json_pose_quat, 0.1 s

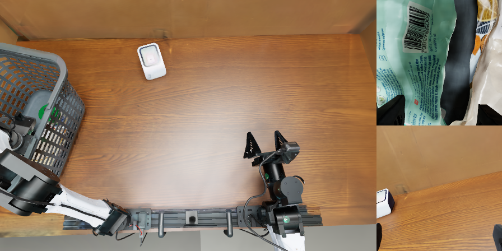R 245 -224 187, 99 12 -3, 11 -94 -32, 99. L 258 608 68, 5 31 -95, -13 -94 -31, 53. Camera 52 18 902, 31 -1 -95, -2 -100 0
{"right": {"position": [0.245, -0.224, 0.187], "rotation": [0.153, -0.713, 0.071, -0.681], "gripper": 0.099}, "left": {"position": [0.258, 0.608, 0.068], "rotation": [0.157, -0.985, 0.070, -0.015], "gripper": 0.053}}

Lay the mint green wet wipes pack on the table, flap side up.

{"left": {"position": [0.255, 0.601, 0.066], "rotation": [0.132, -0.989, 0.070, -0.012], "gripper": 0.054}}
